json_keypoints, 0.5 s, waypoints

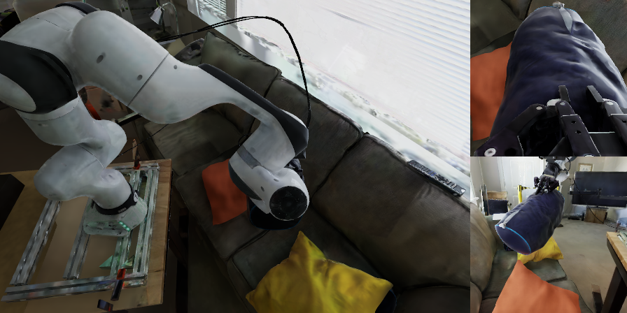R 547 -5 738, 19 70 -69, 98 -16 11, 25. Camera 363 -429 1353, 6 62 -78, 99 -10 0
{"arm": {"points": [524.3, -88.8, 820.2, 525.4, -0.9, 735.6, 569.2, -8.1, 740.4]}}

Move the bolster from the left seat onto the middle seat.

{"arm": {"points": [518.0, -107.0, 826.4, 565.9, -36.0, 741.8, 582.2, -47.8, 743.5]}}
